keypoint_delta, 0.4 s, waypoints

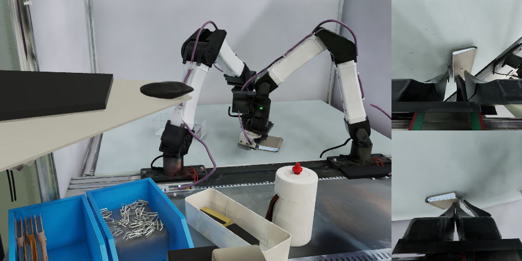R 236 502 1264, 2 95 31, -87 -14 47, 0. L 241 497 1308, 49 87 2, 83 -47 -30, 42. Camera 534, 0 35 94, 100 0 0

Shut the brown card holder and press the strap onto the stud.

R501512501505501492505503492 L507496500510492495506501499
